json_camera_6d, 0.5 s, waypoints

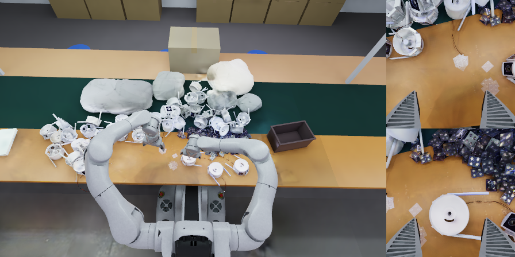R -17 181 1403, -7 31 95, 97 23 -1, 119. L -248 119 1334, -12 42 90, 97 24 2, 118. Camera 1373, 2 -55 -83
{"right": {"position": [-0.017, 0.181, 1.403], "rotation": [0.221, -0.922, 0.318, 0.973, 0.231, -0.005], "gripper": 0.119}, "left": {"position": [-0.248, 0.119, 1.334], "rotation": [0.211, -0.873, 0.439, 0.970, 0.244, 0.018], "gripper": 0.118}}

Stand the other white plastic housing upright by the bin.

{"right": {"position": [-0.022, 0.180, 1.403], "rotation": [0.222, -0.921, 0.320, 0.972, 0.235, 0.002], "gripper": 0.120}, "left": {"position": [-0.249, 0.118, 1.332], "rotation": [0.211, -0.874, 0.437, 0.970, 0.244, 0.020], "gripper": 0.120}}
